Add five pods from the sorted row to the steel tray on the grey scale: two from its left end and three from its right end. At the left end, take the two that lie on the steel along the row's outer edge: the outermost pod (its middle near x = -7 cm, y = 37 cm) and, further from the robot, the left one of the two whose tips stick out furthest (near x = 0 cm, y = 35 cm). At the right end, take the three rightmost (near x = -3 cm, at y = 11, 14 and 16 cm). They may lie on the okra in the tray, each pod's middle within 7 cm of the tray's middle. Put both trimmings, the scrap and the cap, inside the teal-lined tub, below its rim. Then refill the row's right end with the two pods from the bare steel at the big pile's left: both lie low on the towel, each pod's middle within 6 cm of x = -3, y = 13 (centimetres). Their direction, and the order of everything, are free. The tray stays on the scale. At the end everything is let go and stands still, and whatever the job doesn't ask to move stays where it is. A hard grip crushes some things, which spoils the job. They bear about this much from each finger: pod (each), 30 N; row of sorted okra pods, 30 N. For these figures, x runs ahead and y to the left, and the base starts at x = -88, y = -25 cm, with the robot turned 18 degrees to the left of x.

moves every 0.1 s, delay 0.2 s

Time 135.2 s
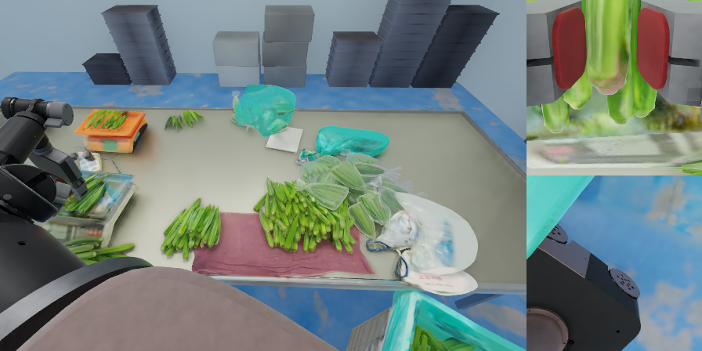C548 R643703193500600500512501401106e595626169 L320681389473596510588529463029e373588325 E530548

hold
hold
L500500500500500500511
hold
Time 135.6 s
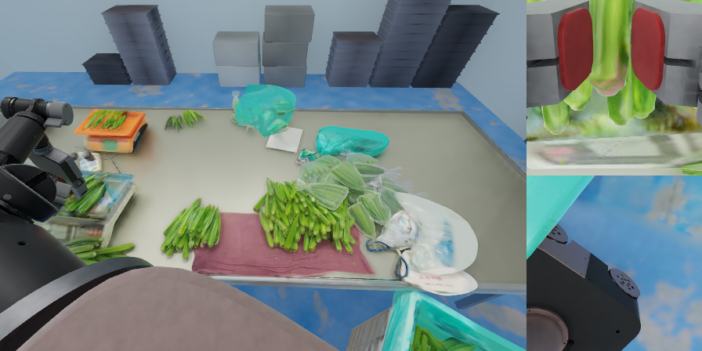C548 R643703193500600500512501401106e595626169 L320680390473596510588529463039e373588325 E530548

hold
L500500500500500500509
L501500500500500500505
hold
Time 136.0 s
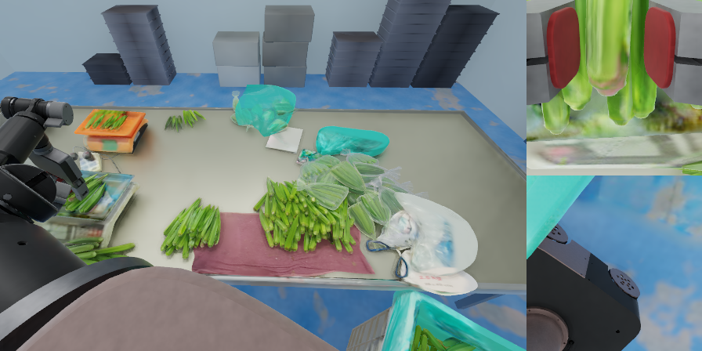C548 R643703193500600500512501401106e595626169 L320680390473596510588529463038e373588325 E530548

L500500500500500500506
L500500500500500500508
hold
hold
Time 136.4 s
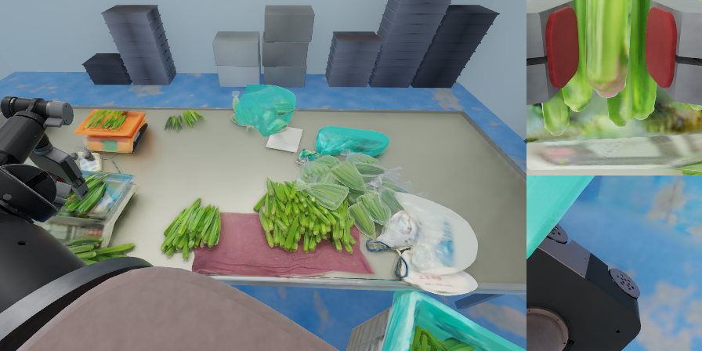C548 R643703193500600500512501401106e595626169 L320680390473596510588529463036e373588325 E530548

L500500500500500500510
hold
L502492500
L505483499500500500509
